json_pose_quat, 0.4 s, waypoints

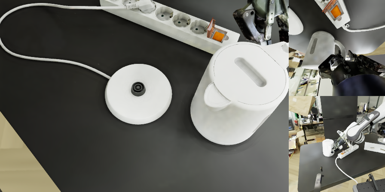R 558 318 106, 19 61 -77, -96 29 0, 38. Camera 940 382 539, -30 -32 -90, -73 68 0
{"arm": {"position": [0.558, 0.318, 0.106], "rotation": [0.274, -0.558, 0.756, 0.203], "gripper": 0.038}}

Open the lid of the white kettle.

{"arm": {"position": [0.574, 0.291, 0.193], "rotation": [0.119, -0.596, 0.776, 0.171]}}
